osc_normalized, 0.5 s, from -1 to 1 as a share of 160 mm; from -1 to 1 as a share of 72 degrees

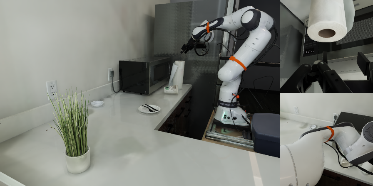R 427 -356 372, 64 -28 -72, 40 92 0, 54. Camera -31 1297 447, 47 -84 -27, -87 -49 0

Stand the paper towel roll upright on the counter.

[0.002, 0.000, 0.000, 0.000, 0.000, 0.000, -0.23]
